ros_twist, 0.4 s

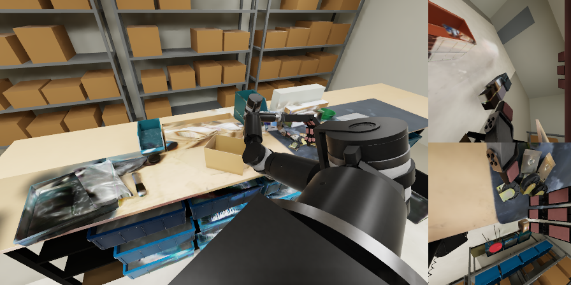R 338 -934 69, 2 -72 -70, -100 -3 0, 76, tips -28 90 162, -9 169 193, -14 193 170, -12 212 141. L 405 480 60, 94 -1 -34, -13 -94 -32, 122, tips -34 -91 164, 70 -223 214, 65 -250 189, 62 -267 155. Base. Head -44 38. Camera 89 -40 655, 56 -55 -61, -70 -72 1

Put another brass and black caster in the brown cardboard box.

right_twist: {linear: {x: -0.013, y: 0.008, z: -0.049}, angular: {x: 0.24, y: 0.35, z: -0.07}}
right_gripper: {position: 0.075}
right_thumb: {thumb_x: 0.000, thumb_y: 0.000, thumb_z: 0.000}
right_index: {index_x: 0.000, index_y: 0.000, index_z: 0.000}
right_middle: {middle_x: 0.000, middle_y: 0.000, middle_z: 0.000}
right_ring: {ring_x: 0.000, ring_y: 0.000, ring_z: 0.000}
left_twist: {linear: {x: 0.000, y: 0.000, z: 0.000}, angular: {x: 0.00, y: 0.00, z: 0.00}}
left_gripper: {position: 0.122}
left_thumb: {thumb_x: 0.000, thumb_y: 0.000, thumb_z: 0.000}
left_index: {index_x: 0.000, index_y: 0.000, index_z: 0.000}
left_middle: {middle_x: 0.000, middle_y: 0.000, middle_z: 0.000}
left_ring: {ring_x: 0.000, ring_y: 0.000, ring_z: 0.000}
cmd_vel: {linear: {x: 0.000, y: 0.000}, angular: {z: 0.000}}
head: {pan: 0.00, tilt: 0.00}
